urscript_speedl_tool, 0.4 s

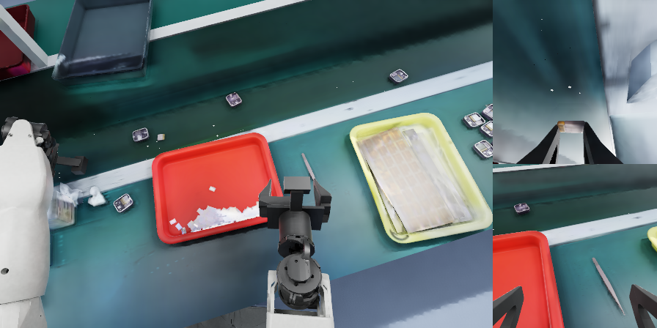R 57 548 212, 5 38 92, 100 -2 -5, 89. L -595 639 300, -49 87 -2, 4 0 -100, 20. Camera 677, -7 90 43, 100 7 0

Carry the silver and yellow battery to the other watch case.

speedl(in_tool([0.000, 0.000, 0.000, 0.00, 0.00, 0.00]), a=5) # right
rq_move(3) # right
speedl(in_tool([0.063, -0.097, -0.044, 0.33, -0.17, 0.55]), a=5) # left
rq_move(232) # left
